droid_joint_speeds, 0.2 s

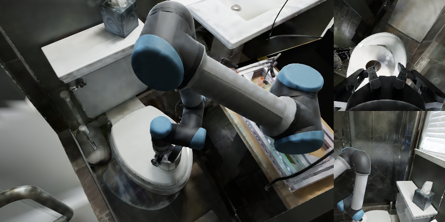R joints -144 -28 131 -193 -92 198, 240 326 159, 2 -3 -100, -30 95 -4, 62. Camera -82 593 1162, 41 -37 -84, -67 -74 0

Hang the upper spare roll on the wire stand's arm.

[0.00, -0.01, 0.01, 0.00, 0.00, 0.00, 0.27]
